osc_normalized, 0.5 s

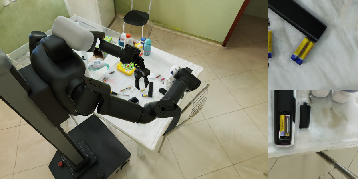R 573 -329 106, 31 6 -95, 12 -99 -2, 47. L 487 -78 29, -10 -34 -93, -96 28 0, 51. Camera -128 -625 1090, 42 44 -80, 73 -68 1

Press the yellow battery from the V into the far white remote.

[0.000, 0.000, 0.000, 0.000, 0.000, 0.000, -0.02, -0.005, -0.021, -0.031, 0.000, 0.000, 0.000, -0.12]
